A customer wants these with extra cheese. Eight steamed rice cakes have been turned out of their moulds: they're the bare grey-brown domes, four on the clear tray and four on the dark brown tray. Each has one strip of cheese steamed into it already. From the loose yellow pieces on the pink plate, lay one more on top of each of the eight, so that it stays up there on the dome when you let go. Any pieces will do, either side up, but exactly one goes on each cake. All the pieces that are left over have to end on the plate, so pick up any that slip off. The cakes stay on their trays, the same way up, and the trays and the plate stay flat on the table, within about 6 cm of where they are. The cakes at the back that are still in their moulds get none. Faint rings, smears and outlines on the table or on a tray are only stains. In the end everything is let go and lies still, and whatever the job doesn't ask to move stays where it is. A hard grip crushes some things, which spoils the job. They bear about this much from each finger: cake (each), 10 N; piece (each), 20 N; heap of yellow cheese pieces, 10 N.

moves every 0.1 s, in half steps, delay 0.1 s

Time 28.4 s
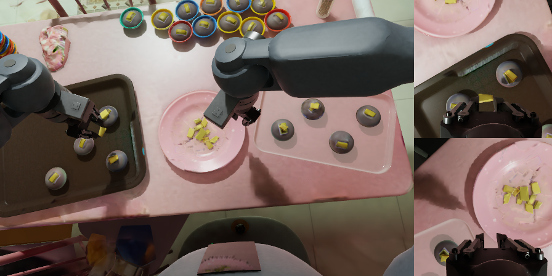C574 R494701312501600499422501563022e576588300 L400697310503600499469500405025e362588236

R418540476500518500500e416526526 L409520483
R449534490500514498500 L435516488500498502500
R467528492500510500500 L455512492
R486514500 L482506498
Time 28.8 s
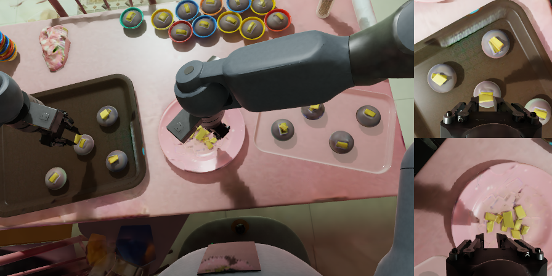C574 R481708309501600499429501570022e563593304 L386700307502600499469500405025e359592228

R496506499 L492504499
hold
hold
R500518500500496500500 L500514498
R500534498500492500500 L500528498
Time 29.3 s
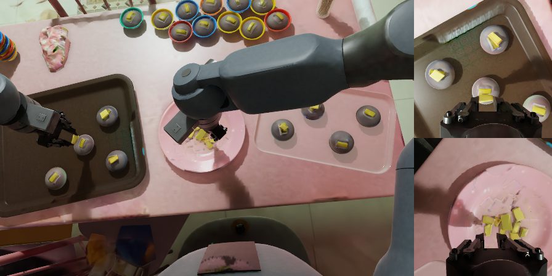C574 R480709309500600499429501570022e562595305 L385701307502600500470501405025e359592228

R502538496500492500500 L499532496
R502534498 L498528498
R500524500 L498520500
R500516500 L500512500
